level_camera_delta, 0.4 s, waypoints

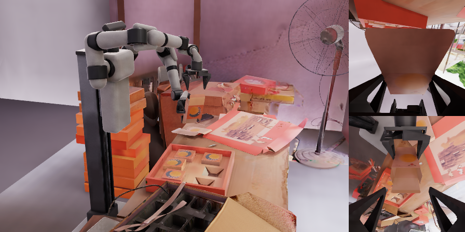R 110 514 1831, -1 100 -10, 95 4 31, 89. L 93 648 1851, 31 8 -95, 95 5 31, 80. Camera 824, 0 34 94, 100 0 0

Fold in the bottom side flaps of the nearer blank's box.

R497514501500499501501 L502498499500500500497
